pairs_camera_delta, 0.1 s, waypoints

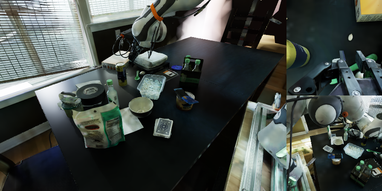R -78 -228 933, -37 61 70, 43 -55 71, 25. Camera 480, -4 -81 -59

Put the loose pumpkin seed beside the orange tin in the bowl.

position x=-8 y=+5 z=+30 rotation rx=+0.9 ry=+1.1 rz=+4.1 grip=+1
